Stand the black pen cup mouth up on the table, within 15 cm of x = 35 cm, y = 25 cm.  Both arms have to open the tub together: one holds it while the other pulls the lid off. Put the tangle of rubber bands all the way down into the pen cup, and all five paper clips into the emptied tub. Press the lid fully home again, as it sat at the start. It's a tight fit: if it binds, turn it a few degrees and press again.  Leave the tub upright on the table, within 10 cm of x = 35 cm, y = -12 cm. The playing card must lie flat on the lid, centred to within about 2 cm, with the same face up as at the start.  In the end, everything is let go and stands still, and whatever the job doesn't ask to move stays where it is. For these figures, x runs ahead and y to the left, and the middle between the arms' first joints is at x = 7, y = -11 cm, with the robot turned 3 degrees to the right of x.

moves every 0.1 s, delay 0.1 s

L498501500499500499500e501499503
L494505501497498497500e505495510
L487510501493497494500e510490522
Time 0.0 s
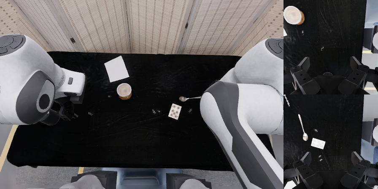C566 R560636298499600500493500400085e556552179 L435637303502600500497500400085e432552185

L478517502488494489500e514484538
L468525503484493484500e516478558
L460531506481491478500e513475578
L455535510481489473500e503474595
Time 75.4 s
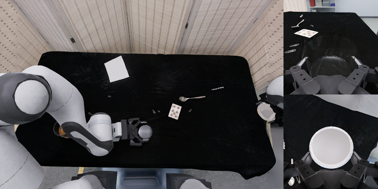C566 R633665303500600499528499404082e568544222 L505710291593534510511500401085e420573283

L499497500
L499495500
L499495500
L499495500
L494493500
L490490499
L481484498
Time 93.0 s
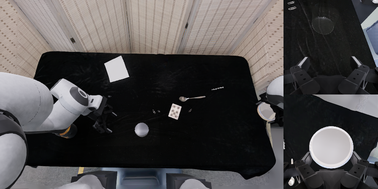C566 R633665303500600499528499404082e568544222 L456697301551580469484473405085e430550252

L473500563509503529500e506503508
L478495567512502527500e506503507
L483490569514500524500e506503507
L489486569516500522500e506503506
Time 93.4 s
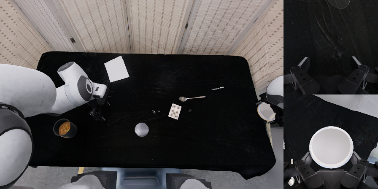C566 R633665303500600499528499404082e568544222 L446698318524594475486478404085e430551254

L495483567517499519500e506502505
L500482562517499515500e506502504
L505481556516499512500e506502503
L508482548514498509500e506501502
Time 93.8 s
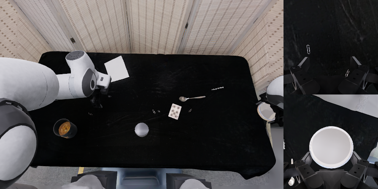C566 R633665303500600499528499404082e568544222 L442694335506599489486490401085e431552256

L510483539512498507500e505501501
L510486529509498505500e505500500
L510489520507498503500e504499499
L511491514506497501500
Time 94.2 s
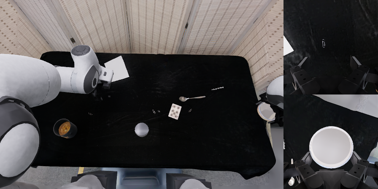C566 R633665303500600499528499404082e568544222 L441692342500600496486496401085e431552257

L511492511505497500500
L511492510505497500500
L511492510504497500500
L511492510504497500500
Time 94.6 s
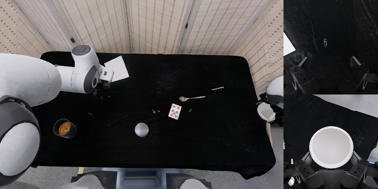C566 R633665303500600499528499404082e568544222 L441692343500600497487497401085e432552257

L510492508503498500500
L508494505
L504495502
L500497500
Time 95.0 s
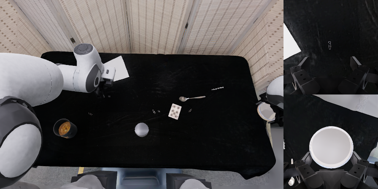C566 R633665303500600499528499404082e568544222 L445690345500600499488499401085e432552257

L498498498
L497498498
L497498498
L497498498
L497498498
L497498498
L498499497
L498500497
